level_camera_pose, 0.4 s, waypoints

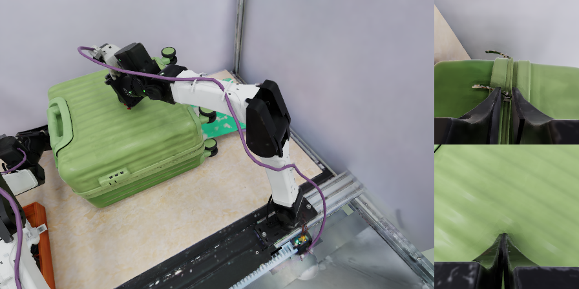R -291 483 537, -78 44 45, 49 -2 87, 0. L -580 631 561, -14 9 99, -3 -100 9, 12. Camera 753, 0 80 60, 100 0 0
R427621384422544545549498587000 L355658390486509599497400509012

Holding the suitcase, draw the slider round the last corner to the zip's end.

R427616383422546542547499588000 L348658387477510597497400509004
